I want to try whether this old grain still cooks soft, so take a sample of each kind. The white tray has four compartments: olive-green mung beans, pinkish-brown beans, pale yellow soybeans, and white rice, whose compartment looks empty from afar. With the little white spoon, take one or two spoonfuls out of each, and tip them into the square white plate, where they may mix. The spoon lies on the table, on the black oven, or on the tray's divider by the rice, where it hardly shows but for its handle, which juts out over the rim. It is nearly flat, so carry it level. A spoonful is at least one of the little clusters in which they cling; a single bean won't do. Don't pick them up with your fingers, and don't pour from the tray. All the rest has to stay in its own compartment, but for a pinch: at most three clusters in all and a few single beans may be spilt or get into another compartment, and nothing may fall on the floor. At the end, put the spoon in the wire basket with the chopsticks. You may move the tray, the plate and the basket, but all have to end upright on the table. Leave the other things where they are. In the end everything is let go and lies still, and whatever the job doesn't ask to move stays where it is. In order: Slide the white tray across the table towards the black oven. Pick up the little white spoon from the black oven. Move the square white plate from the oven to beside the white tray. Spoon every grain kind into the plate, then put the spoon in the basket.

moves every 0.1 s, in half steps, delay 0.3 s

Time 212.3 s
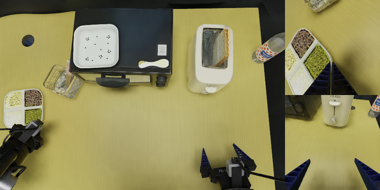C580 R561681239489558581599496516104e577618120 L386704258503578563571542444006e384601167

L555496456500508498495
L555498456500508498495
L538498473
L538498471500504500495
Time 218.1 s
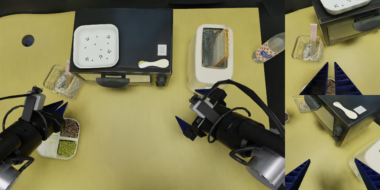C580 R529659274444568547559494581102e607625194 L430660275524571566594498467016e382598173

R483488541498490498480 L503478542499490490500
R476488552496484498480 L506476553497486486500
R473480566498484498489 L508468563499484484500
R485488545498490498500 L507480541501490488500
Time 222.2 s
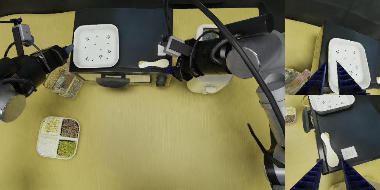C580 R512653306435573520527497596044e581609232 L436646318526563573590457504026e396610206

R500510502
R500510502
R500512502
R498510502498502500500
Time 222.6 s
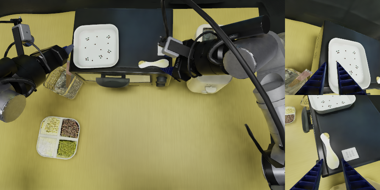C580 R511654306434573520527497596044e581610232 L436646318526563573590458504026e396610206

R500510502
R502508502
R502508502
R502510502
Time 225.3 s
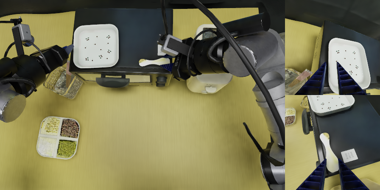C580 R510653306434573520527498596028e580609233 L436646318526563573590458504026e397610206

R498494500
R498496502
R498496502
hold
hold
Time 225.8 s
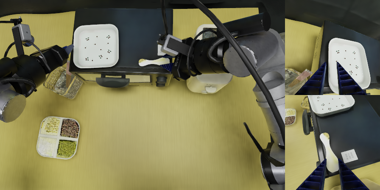C580 R510652306434572520527498596028e580609233 L436646318526563573590458504026e397610206

hold
L502512502
L504524502
L503534508
L505538516
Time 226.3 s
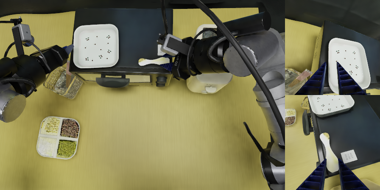C580 R510652306434572521527498596028e580609233 L437647318527563573590457504026e397611207

L505528516
L505516514
L501506508500498502474
L500502502498498502474
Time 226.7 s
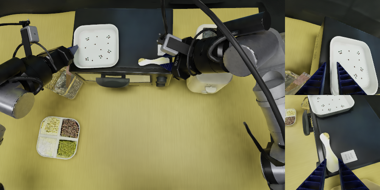C580 R510652306434572521527498596028e580609233 L438654320527563573590457504026e399613208

L500500500498500500487
hold
hold
hold
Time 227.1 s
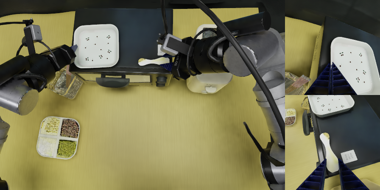C580 R510652306434572521527498596028e580609233 L438655321526564573591458505004e401614209

L498494500
L498486500
L501476482500504500497
L504468466502508500497
L502480446502512500497
L503492434500516500497
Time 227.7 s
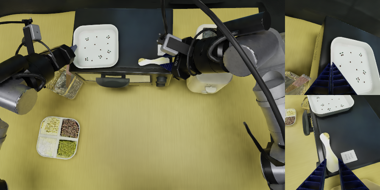C580 R510652306434572521527498596028e580609233 L438652320527564572591458504004e399613208

L503496432500516500497
L503494432502514500497
L503496430502516500497
L503498428500516500497
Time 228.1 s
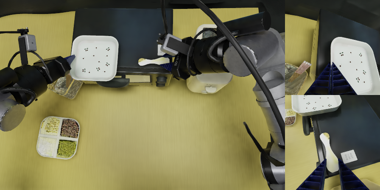C580 R510652306434572521527498596028e580609233 L439650307534564569590458495004e393610199

L499498452500510500497
L501498452500512500497
L502498438502514500497
L501500428500514502497
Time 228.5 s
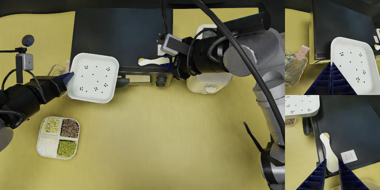C580 R510652306434572521527498596028e580609233 L439650294541564565589458486004e387607188

L504498450500510500497
L503506452502512500497
L504514438500518500497
L502518438498516500497
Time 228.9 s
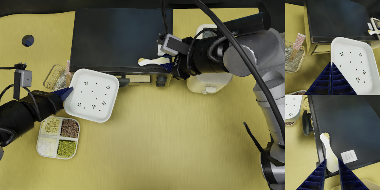C580 R510652306434572521527498596028e580609233 L440650282546564562588458478004e385605178

L503536454500514500497
L507556464500518500497
L504562468498516498497
L504564476498514498497
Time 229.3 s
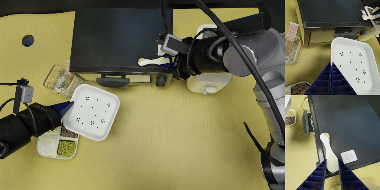C580 R510652306434572521527498596028e580609233 L440653272552564556585459468004e385605172

L506568478498514500497
L505568480498516500497
Re508494501 L505546488498510498497
Re508492501 L503546488498508498497
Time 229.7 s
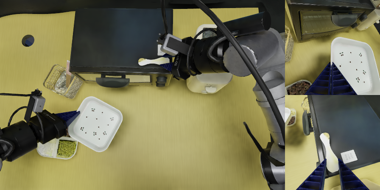C580 R510652306434572520527498596028e580609233 L442666266559564550580459457004e387610169

R504502500 L505558484500514500497
L505570480498516500497
L505546488500510500497
L503546488500508498497
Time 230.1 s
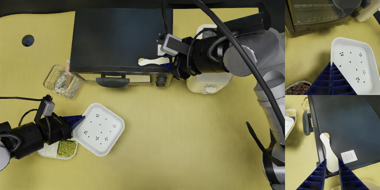C580 R510652306434572520527498596028e581608233 L443680262564564542575459448004e391617171

L505558486500514498497
L505560484496512500497
L503546492498508500497
L502542494
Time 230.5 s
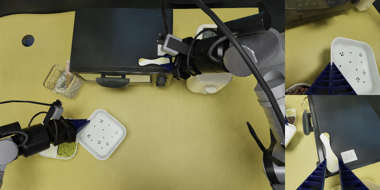C580 R510652306434572520527498596028e581608233 L443690259568564537571459442004e394622173

L502534498
L502528500
L500518502
L500512498
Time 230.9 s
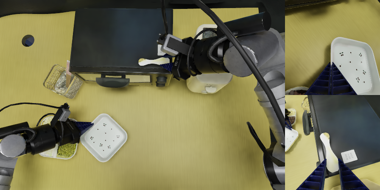C580 R510652306434572520527498596028e581608233 L444700257569564533568458439004e398626176

L500504500500502500523
L502502500500502500523e508508501
L502500500500500500516e508508499
hold
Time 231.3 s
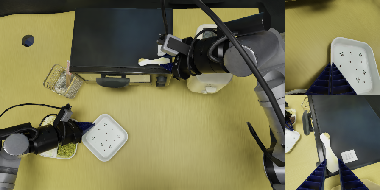C580 R510652306434572520527498596028e581608233 L444703257569564533567458439010e400628177

hold
hold
hold
L494496498
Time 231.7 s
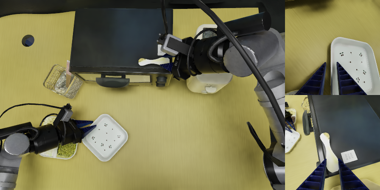C580 R510652306434572520527498596028e581608233 L444703257569564533567458439026e400629176

L488490495
L482472493
L483454491
R494492494498500500490 L488454495
R491482487496498502490 L496462498
R480472469492494503490 L504464496502504500500
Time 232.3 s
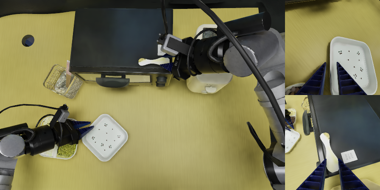C580 R510652306434572520527498596028e581608233 L441698256569564533568458439026e398627175

R473468454488492505490 L510462497502508498500
R466472445488490505490 L518448495500510498500e494492500
R466478443488492505490 L522436496502512498500e490488499
R464482443487490507490 L522432498504512498500
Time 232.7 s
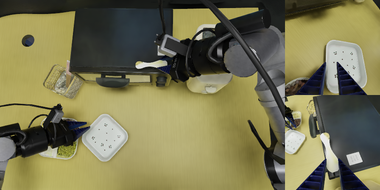C580 R506647300432572514524505597028e581607234 L442690255571563531565458437026e395623173

R468488446487490507490 L521436493502512500500
R468490446486492505490 L523434494502512500500
R466490443486492505490 L525430494504514498500
R477492462492494503490 L516452497504510498500
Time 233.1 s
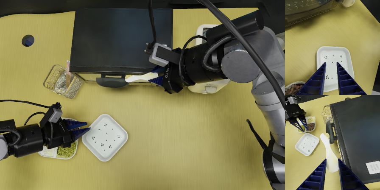C580 R499643288428569502517515597028e580608234 L447677254574562526560458432026e393620174

R479494462492492503490 L514454497502508500505
R471492450488492505490 L521442493500510500505
R466492443486492505490 L524430498504514498500
R479496462492494503490 L516452497502510498500
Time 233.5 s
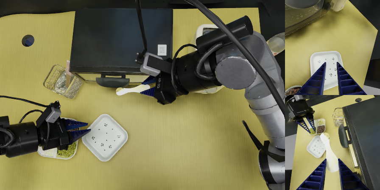C580 R494641279426567493512523597028e578609233 L451666253576561521554458427028e390616176

R479494462492492503490 L514452497502508500500
R471492450488492505490 L520440495502512500500
R466490443486490505490 L524430496504514498500
R479496460490494503490 L514454497502508498500
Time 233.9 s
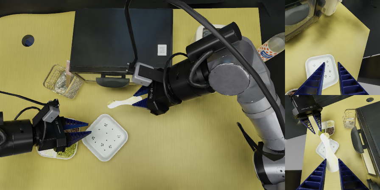C580 R489639271425564485507530595028e577611233 L454655252578560516548458423030e388612178

R482496471494496504490 L512460499502508500500
R482496471494496504490 L514456497502508500500
R482494471494494504490 L514458497504508500500
R488496477494496502490 L510466497502506500500
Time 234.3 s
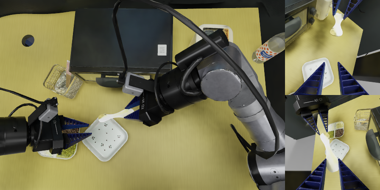C580 R483637261423560476501538592028e574613233 L459643251580559510541458419030e387608183

R491498481494496502490 L510472499500506500500
R493500485 L506480500
R495502490 L504486500500502500500
R495500490 L504486498
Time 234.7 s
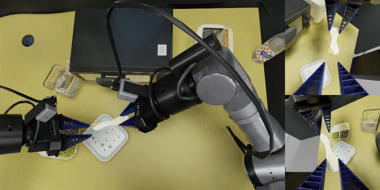C580 R480636257423557472498542591028e573614232 L461636250581559508538459417030e386606186

R495500492498498500490e504494502 L504486498502502500500
R494502494e504494502 L502488500
R496502496 L502490502
R496500494498500502490 L502490500500502500500
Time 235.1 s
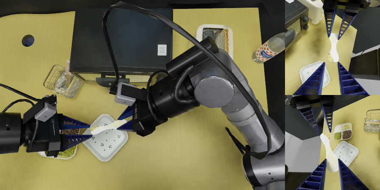C580 R479636254423556470496543590028e573614232 L462633249581559506536459416030e386605188

R496498494 L504488498
R498500496 L502494500
hold
hold
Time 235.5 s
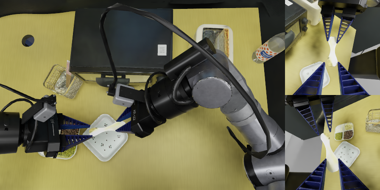C580 R478636253423556469496544590028e573614233 L463631249581558506535460415030e386604188

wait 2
L508502501500502498500
L516506499
L522512502502502498500
L524512502
L522512502500502498500
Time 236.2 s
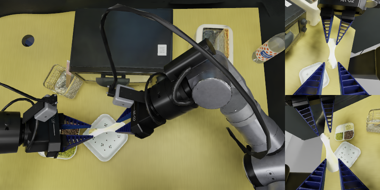C580 R478636253423556469496544590028e573614232 L465631249581558505534459415030e386605189

L514506501
L510504501
L510506503
L512506501
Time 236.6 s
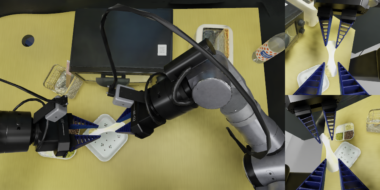C580 R478636253423556469496544590028e573614232 L469633249582557504532459414030e387606190

L510506501
L508504501
L508504503
L510504503
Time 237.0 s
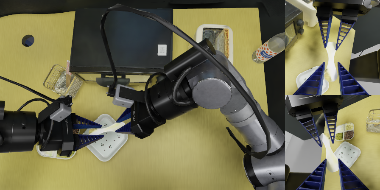C580 R478636253423556469496544590028e573614232 L470635249582557504532460414030e388607191

L510504501
L506502500500500498469
L502500502500500498469
L500500500500500500482
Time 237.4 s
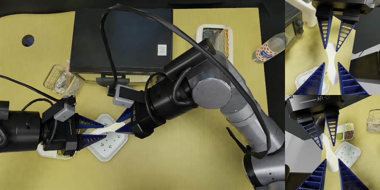C580 R478636253423556469496544590028e573614232 L472636250582557504532459415030e388608191

L500500500500500500482
L500500500500500500482
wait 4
R500500500500500500521
R500500500500500500521
R512490505498500500516 L490496499
R524482508 L478490498
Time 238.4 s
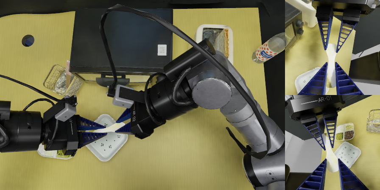C580 R478636253423555469495544590029e573614232 L472636250582557504532459415019e389608191

R545478511500502500500 L460496499497492508490
R561480510500506502500 L448504498495486514490
R544488505 L466506498495490510490
R541510493500510502500 L472516498495488510490
